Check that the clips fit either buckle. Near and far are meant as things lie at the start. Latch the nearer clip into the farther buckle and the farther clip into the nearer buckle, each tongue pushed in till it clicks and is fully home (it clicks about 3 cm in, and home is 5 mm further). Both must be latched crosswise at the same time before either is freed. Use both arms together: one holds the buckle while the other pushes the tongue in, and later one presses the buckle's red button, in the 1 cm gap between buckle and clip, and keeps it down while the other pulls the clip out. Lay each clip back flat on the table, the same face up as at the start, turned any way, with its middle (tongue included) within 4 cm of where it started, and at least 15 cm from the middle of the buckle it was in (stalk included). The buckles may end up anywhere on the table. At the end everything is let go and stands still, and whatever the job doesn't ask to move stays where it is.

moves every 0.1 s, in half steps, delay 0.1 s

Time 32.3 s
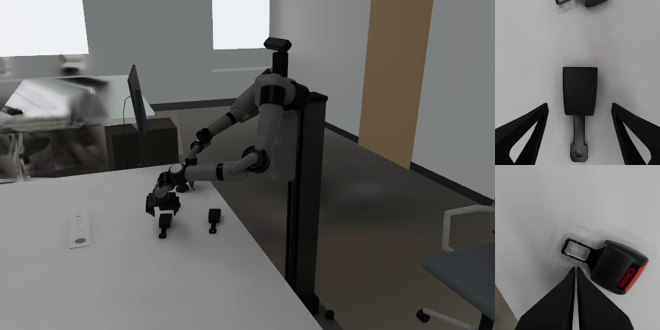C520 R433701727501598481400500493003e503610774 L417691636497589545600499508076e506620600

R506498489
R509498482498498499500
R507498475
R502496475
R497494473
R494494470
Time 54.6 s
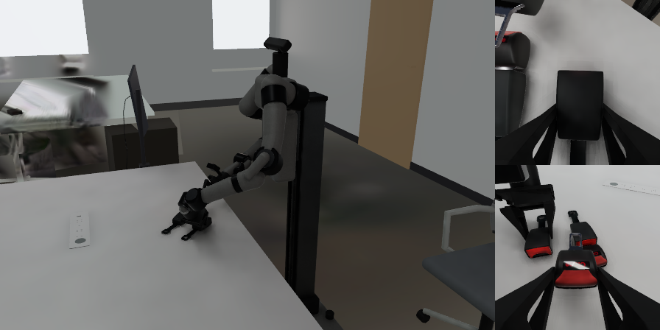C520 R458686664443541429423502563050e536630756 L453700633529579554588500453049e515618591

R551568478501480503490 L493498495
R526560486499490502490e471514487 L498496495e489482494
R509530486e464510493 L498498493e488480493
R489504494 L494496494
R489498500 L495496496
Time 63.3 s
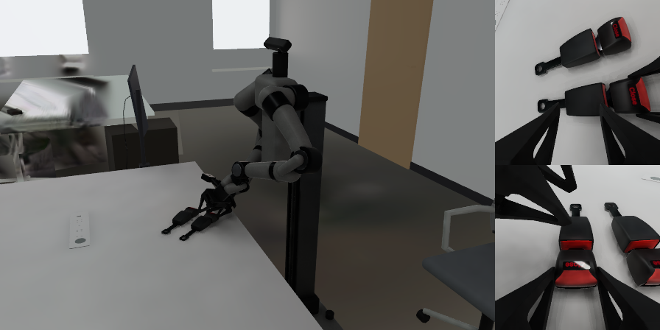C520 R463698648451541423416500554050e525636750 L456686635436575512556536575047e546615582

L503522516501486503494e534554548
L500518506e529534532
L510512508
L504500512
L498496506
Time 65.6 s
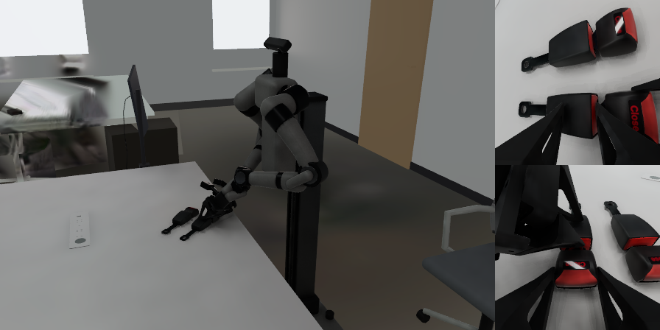C520 R463698649451541423416500554050e525636751 L454696638432573508549537579037e555631597

L503504492499500497492
R503502503 L504504495499500497495
R506502506 L503504497e512508513
R507502509 L503504497e514508516
R507502511 L509508499499498497506
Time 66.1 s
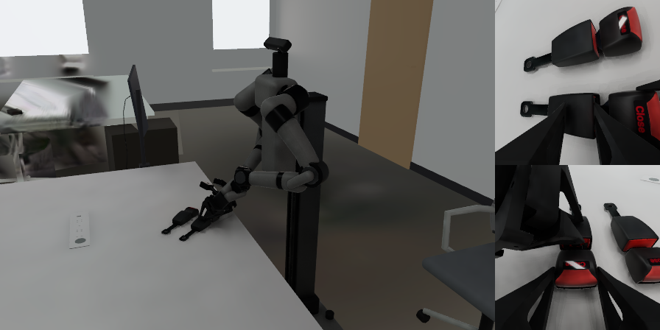C520 R463697649451541423416500554050e525635751 L453696637432573508549537579032e555632598

R503502510 L506504500
R500502506 L505504498
R501502504 L504504499
R499502504 L504502501
R499502504 L504502499
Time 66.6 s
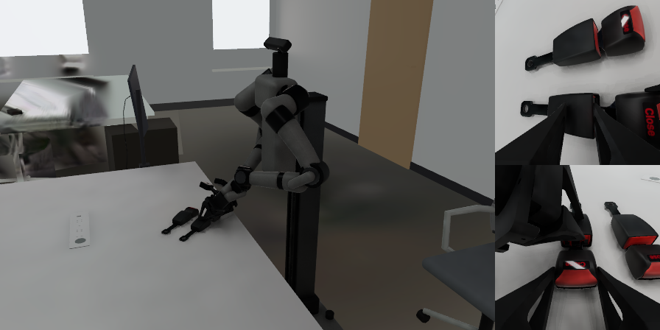C520 R464697650451541423416500554050e525635752 L453696637432573507548538579032e556633599

R501502504 L504502501
hold
hold
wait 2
R502500505
R507500511
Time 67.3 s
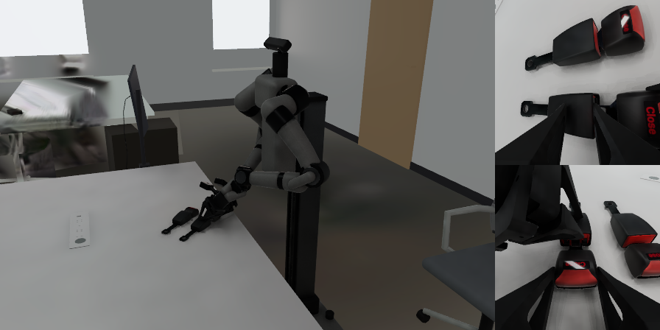C520 R464698651451541423416500554050e526635752 L453696637432573507548538579032e557633599

R512498519
R516496525
R521498531
R523498532
R503484527500498500490 L504496501501500498514
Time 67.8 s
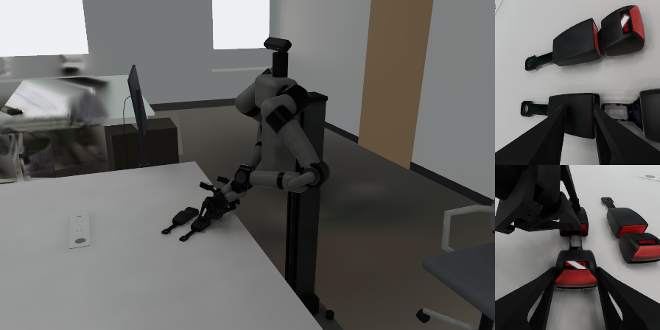C520 R467698657451541423416500554050e525631757 L453696637432573507548538579032e557633599

R482468519498496499490 L506490506501500498505
R446448527499490502490e431458545 L509478505e514498503
R420436539501484503490e401440556 L509466505e517494500
R396450552503480503490 L506460502
R394468551501480503490 L496456492497500508500
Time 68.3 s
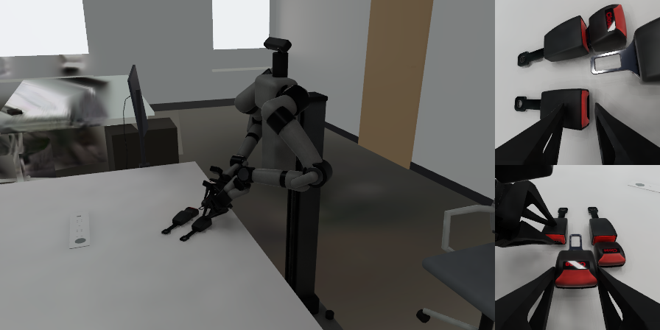C520 R456688665455540420413501549050e514623766 L458695639435576508550534579037e558633600

R399490555502480501490 L454450503497498508500
R396500558502480501490 L419450518498494506500
R392514557502482501490 L380446533498492510500
R392522552499482502490 L364450534498490512500
R412536538498488499490 L394466528500492511500
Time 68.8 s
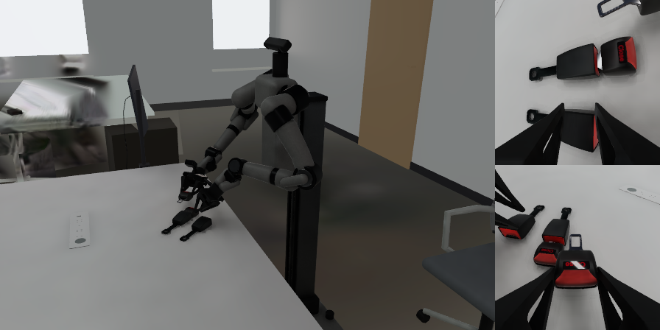C520 R431688680469542415406500534050e499617768 L447690642436577504547535581037e550637604

R429542525497492501490 L423472519500496511500
R458532510497492501490 L457478506498498510500
R475522504 L475480498497500508500
R489508496 L481476495497500508500
R495508496 L482476496497500508500
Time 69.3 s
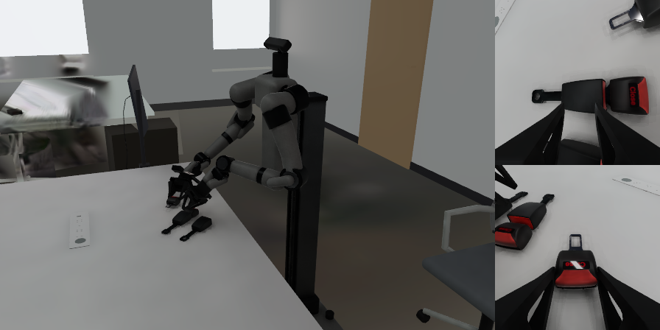C520 R418697686474541413404501529050e496624760 L437689646436576503544534583037e540640611

R501506496 L482476498497500508500
R501504496 L482478496497500508500
R502500494 L486482497499500508500
R501500496 L490486498
R503500497 L494492498
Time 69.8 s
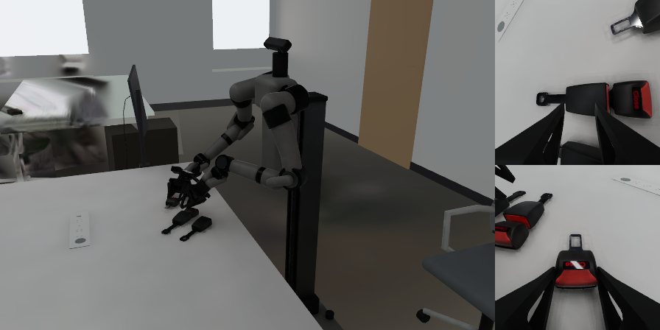C520 R417698686474541413404501529050e495626759 L435687646434575503544536582037e540640610

R503500497 L499496497
R503500497
hold
hold
hold
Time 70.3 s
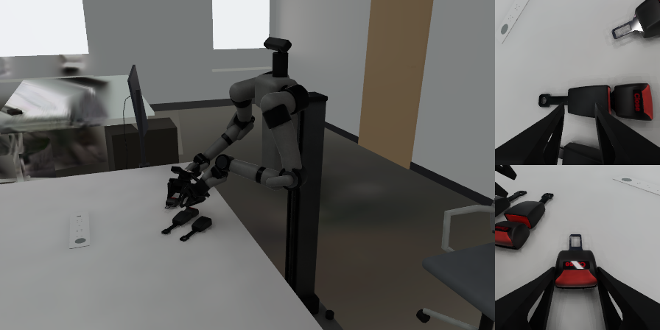C520 R418698685474541412404501528050e495626758 L434686646433574502543536582037e540640610

R500498500500500500514
R500498500500500500513
R500498500500500500511
hold
hold
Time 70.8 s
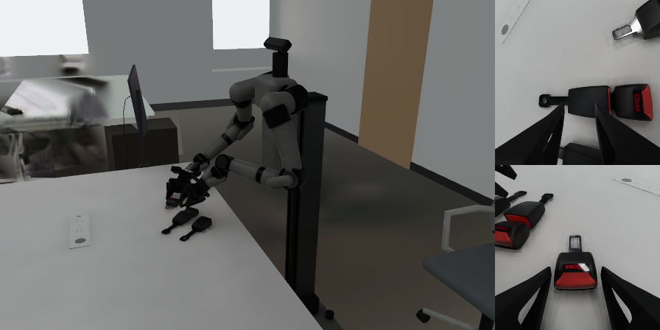C520 R417697685474541412404500528060e495625759 L434686646433574503543537582037e540640610

hold
R500480500500500500515
R500458500500500500515
R524442481502508501510
R544440467503518499500
R581468440501522496500
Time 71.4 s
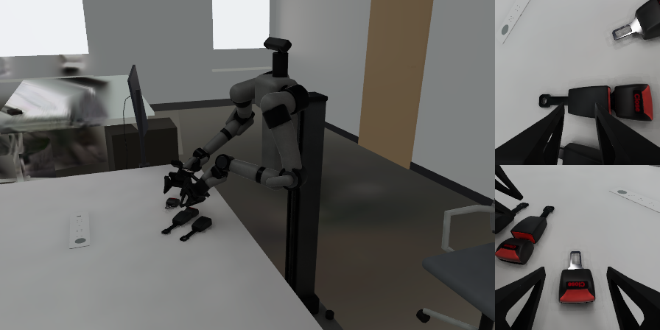C520 R418687682470539413405498531075e496621763 L434686646433574503543537582037e540640610

R601502432502522494500
R602522430501518496500
R583524434501516498500
R550520454500512500500
R530512468498506499500
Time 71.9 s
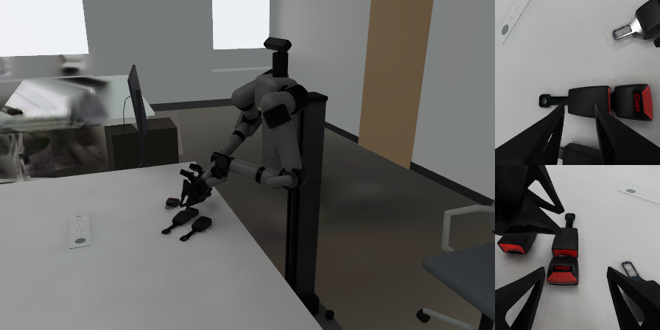C520 R440688666459541419411500545075e505623764 L434686646433574503543537582037e540640610

R510508491
hold
R501504504
R501504504
R501504504
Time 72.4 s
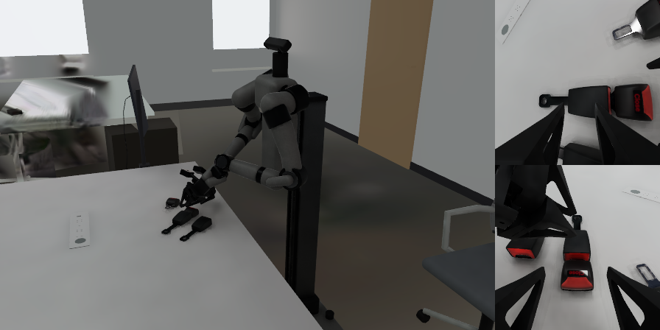C520 R442689663457540419411500546075e508626762 L434686646433574503543537582037e540640610

R501504503
hold
hold
hold
hold
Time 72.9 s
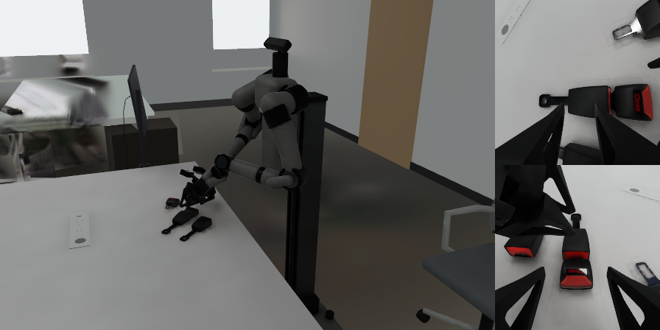C520 R442689663457540419412500547075e508626762 L434686646433574503543537582037e540640610

R498508495
R496516492
R496524488 L501500504
R495524485498496499500 L504500508
R495524485 L508500513
R494520487 L515504524499500497500
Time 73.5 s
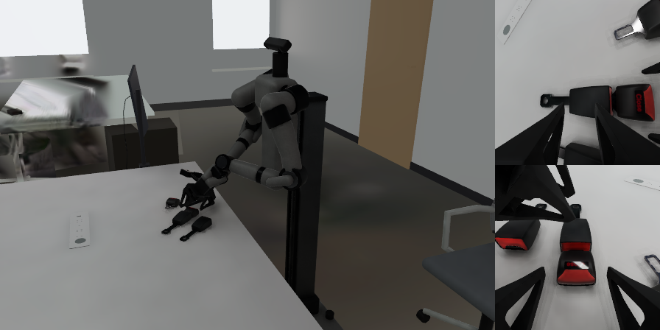C520 R441696662457542420412500547075e509629759 L434686646432573502543538582037e540640611

R497510490497498501493 L515504524
R501504492497498501493 L509504516
R500498494497498501461 L506504506
R499496496497498501466 L506504506e506504513
R500494494497498501479 L505504504e507504511
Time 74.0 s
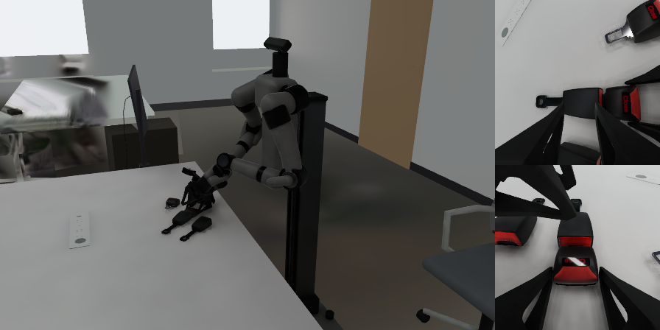C520 R441700662457542420412500547053e509632756 L436686649432573501543538582037e540641612

R499494496497498501485 L507506505
R499494496498498499485 L505502504
R499494496498498499485 L505502504
R502492501 L507508509
R504494508 L507512515
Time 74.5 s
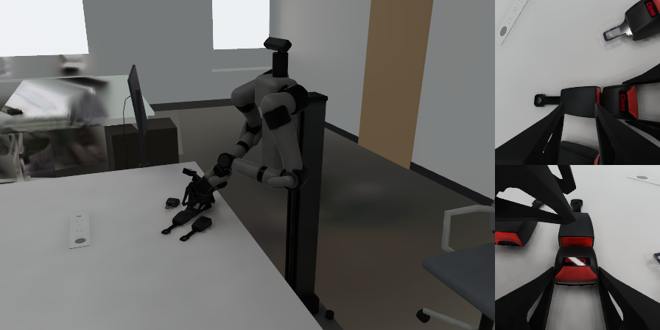C520 R441700661458542419411500546050e509632756 L436686650433574501543538582037e541641613

R505496510 L505516510
R505494510 L503518503
R504494508 L500510500
R501494504 L499506497
R499494502
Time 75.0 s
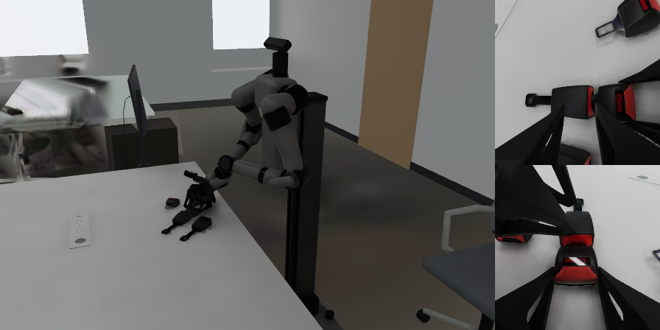C520 R442700663458542419411500546050e509631757 L438690652434575503544536582037e542642615

R497494501 Le505502510
R497494501 Le505502510
R497494501
R497496501
L497498501
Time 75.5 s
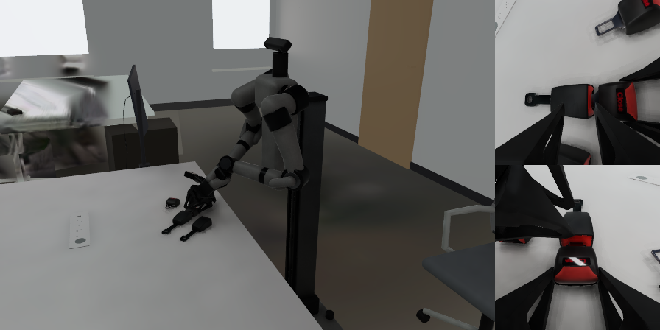C520 R442699663458541419411500546050e509631757 L438690651433575502544537582037e542642616

hold
hold
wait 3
L497510497
L491520495
L492528497
